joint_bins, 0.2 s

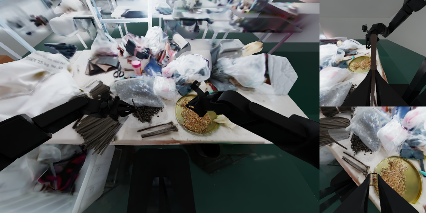R joints -26 49 54 -127 -50 -16 59, 444 -125 254, 40 46 -79, 73 -69 -3, 18. L joints 24 -54 -51 96 33 -54 26, 408 135 275, 0 -100 0, -100 0 0, 8. Torso joints 20. Base. Camera 216 24 639, 49 -1 -87, 0 -100 1

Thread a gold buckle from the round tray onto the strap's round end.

109 112 131 120 124 135 149 30 128 128 128 128 128 128 128 0 128 128 128 128
